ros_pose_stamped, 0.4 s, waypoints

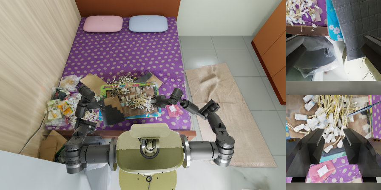R 468 -64 130, 46 32 -83, 88 -6 47, 28. L 393 411 110, -5 -2 -100, 2 -100 2, 78. Camera -135 26 1299, 50 -1 -87, -3 -100 -1
right_pose: {position: {x: 0.4684, y: -0.0639, z: 0.1300}, orientation: {x: 0.670, y: 0.682, z: 0.289, w: 0.053}}
right_gripper: {position: 0.0278}
left_pose: {position: {x: 0.3932, y: 0.4108, z: 0.1104}, orientation: {x: 1.000, y: 0.008, z: -0.025, w: 0.011}}
left_gripper: {position: 0.0776}

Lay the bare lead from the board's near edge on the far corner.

right_pose: {position: {x: 0.4349, y: -0.0439, z: 0.1201}, orientation: {x: 0.818, y: 0.500, z: 0.279, w: 0.048}}
right_gripper: {position: 0.0299}
left_pose: {position: {x: 0.3932, y: 0.4109, z: 0.1104}, orientation: {x: 1.000, y: 0.008, z: -0.024, w: 0.012}}
